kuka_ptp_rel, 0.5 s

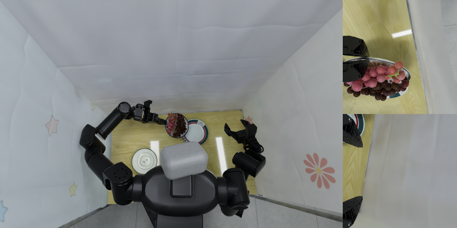R joints 18 -7 -28 -154 19 70 60, 380 -340 244, 80 21 -57, 26 -97 1, 92. L joints -51 48 -64 -85 130 59 26, 388 78 102, -3 -64 -77, -11 -76 64, 4. Camera 57 45 1373, 30 0 -95, 3 -100 1

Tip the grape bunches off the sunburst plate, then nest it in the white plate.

L: PTP_REL {A1 1.45, A2 -0.58, A3 2.30, A4 0.19, A5 -0.50, A6 1.02, A7 0.98}
L: GRIP(0.0)
